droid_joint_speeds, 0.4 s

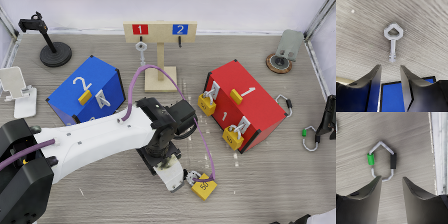R joints -32 104 71 -43 -3 -12, 299 -484 58, 24 -8 -97, -32 -95 -1, 32. L joints -53 113 83 -58 -3 93, 258 33 56, 5 1 -100, -56 83 -2, 31. Camera 5 0 720, 48 -2 -88, -1 -100 2

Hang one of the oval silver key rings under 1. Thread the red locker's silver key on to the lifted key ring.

[0.00, 0.00, 0.00, 0.00, 0.00, 0.00, 0.63, 0.00, 0.00, 0.01, -0.01, 0.00, 0.00, 0.66]
